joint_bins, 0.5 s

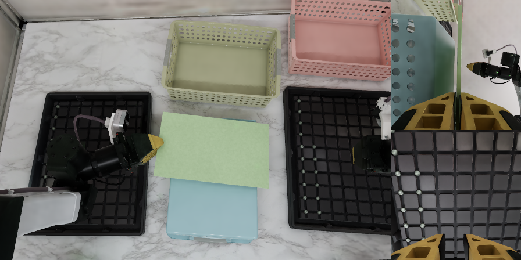R joints -3 79 63 -64 0 -1, 263 -322 130, 16 -1 -99, -6 -100 0, 18. L joints -6 105 23 69 63 -78, 312 115 113, 33 -94 -9, 1 -9 100, 3. Camera 145 32 694, 32 0 -95, -3 -100 -1

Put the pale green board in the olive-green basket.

128 128 128 128 128 128 49 128 87 137 80 127 127 0
